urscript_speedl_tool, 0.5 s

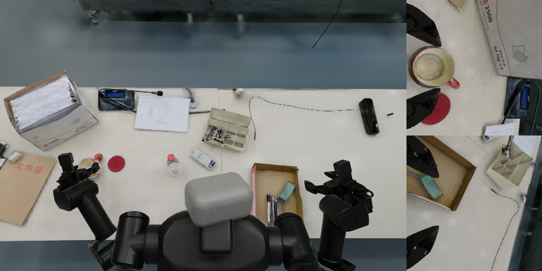R 499 1076 258, -19 83 52, 93 -2 36, 92. L -550 1225 350, -10 77 63, 99 0 16, 83. Camera 1311, 2 92 38, 100 -2 0

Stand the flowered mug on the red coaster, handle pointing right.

speedl(in_tool([0.000, 0.000, 0.000, 0.00, 0.00, 0.00]), a=5) # right
rq_move(0) # right
speedl(in_tool([0.034, 0.000, -0.046, 0.00, 0.00, 0.00]), a=5) # left
rq_move(138) # left
